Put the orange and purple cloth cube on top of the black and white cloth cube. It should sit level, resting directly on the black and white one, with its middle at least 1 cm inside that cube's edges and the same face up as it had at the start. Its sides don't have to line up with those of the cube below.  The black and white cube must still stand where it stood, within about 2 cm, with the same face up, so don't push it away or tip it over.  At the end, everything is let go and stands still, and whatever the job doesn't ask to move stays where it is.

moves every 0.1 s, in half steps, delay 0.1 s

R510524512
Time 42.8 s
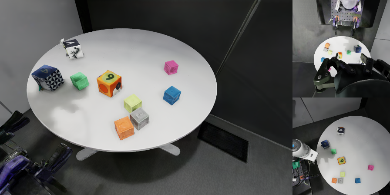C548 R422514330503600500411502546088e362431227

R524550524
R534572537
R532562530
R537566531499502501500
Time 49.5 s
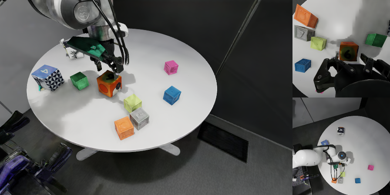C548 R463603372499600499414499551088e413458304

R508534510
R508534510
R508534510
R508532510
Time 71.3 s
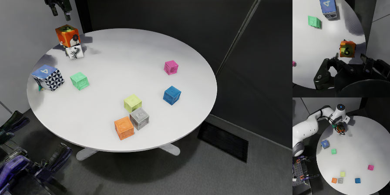C548 R399575439499600499414500551087e387476325

R502502504
R502502504
done
